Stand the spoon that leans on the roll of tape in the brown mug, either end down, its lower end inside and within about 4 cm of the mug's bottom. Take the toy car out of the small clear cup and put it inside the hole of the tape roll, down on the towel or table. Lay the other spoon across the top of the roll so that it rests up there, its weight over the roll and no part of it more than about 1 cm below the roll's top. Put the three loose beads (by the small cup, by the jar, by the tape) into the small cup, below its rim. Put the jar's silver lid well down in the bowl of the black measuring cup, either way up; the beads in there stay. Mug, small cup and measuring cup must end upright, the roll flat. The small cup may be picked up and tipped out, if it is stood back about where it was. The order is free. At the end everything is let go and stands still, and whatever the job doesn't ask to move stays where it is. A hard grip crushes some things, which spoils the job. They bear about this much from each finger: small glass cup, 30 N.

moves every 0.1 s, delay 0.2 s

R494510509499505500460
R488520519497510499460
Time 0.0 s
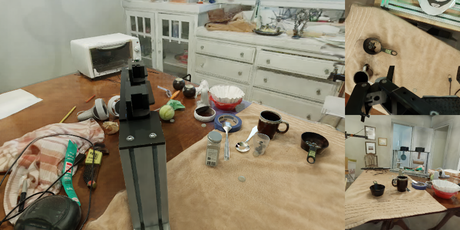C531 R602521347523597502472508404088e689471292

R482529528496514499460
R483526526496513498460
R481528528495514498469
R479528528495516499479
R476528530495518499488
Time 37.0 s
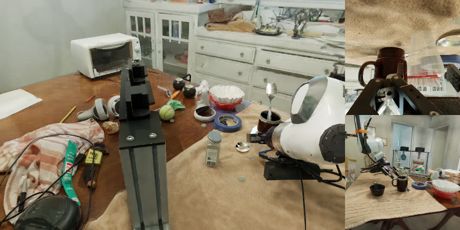C531 R573611396500558582400500501066e624467329

R487477460476502503500
R483490462475501503500
R481504465474502503500
R478515467473502502500
R475521469472502502500
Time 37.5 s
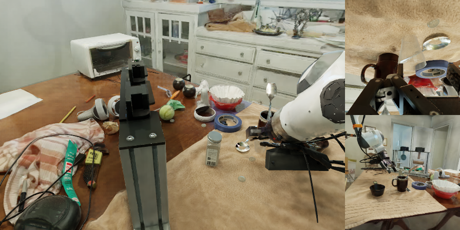C531 R569604384502575566400499504066e634463323

R471522471472502503472
R467523473472503503472
R465525474473503503475
R464526475474502503484
R470522483480501503494
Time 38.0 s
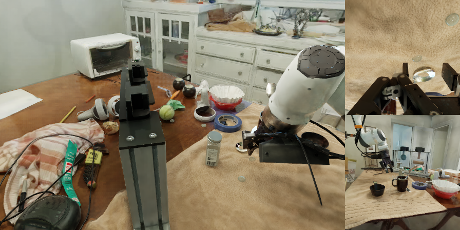C531 R562608371503592539400499509048e634463323

R473523487483501503500
R476522490485501502500
R477522491486502502500
R478520493489502503500
R482519498492501503500
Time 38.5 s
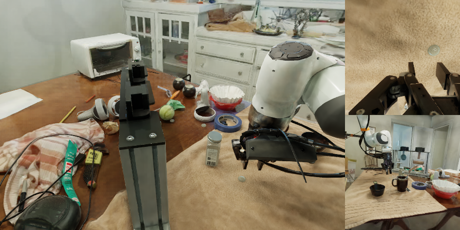C531 R556614364503599517401501511037e628465326

R485519501495501502500
R488518503496501502500
R488517504497501502500
R490517505498501502500
R491516506498501502500
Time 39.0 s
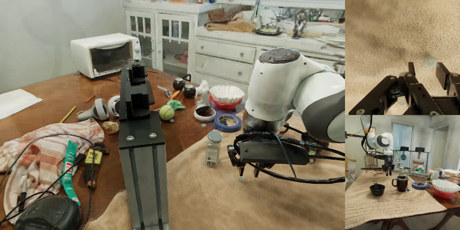C531 R554618362503599510401501511037e624467330

R492514506
R492512507
R491510507
R491508508
R491507508
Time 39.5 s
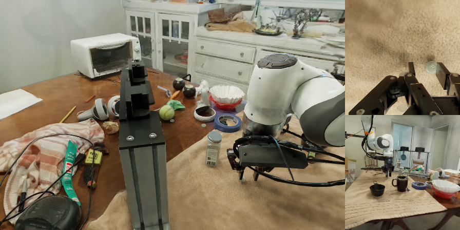C531 R554621361503600509401502511037e623468331

R491507508
R491507507
R493507506
R495506504
R497504502
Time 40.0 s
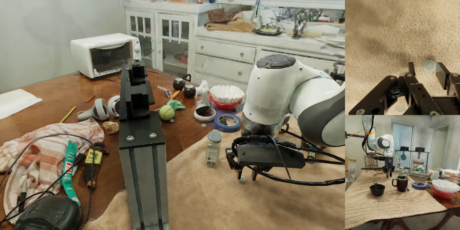C531 R552622362501600509401500512037e622469332

R498501501
hold
R501498500
R501498499
R502498499
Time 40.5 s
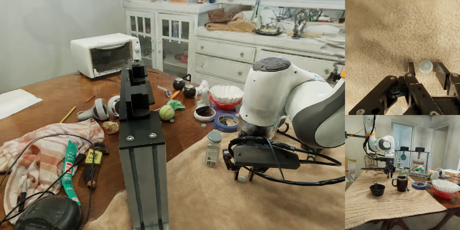C531 R551623363501600508401500512037e620470334

R502498499
R502498499
R502498499
R502498499
R502498499
R502498499
R502498499
R502498499
R502498499
R502498499
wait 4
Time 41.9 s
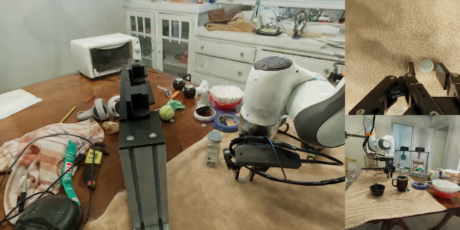C531 R551623363501600508401500512037e620470333

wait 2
R498502500
R497504500
R495506500
R494508501
R494510501
R494512501
R493514501
R493515501
R492516502
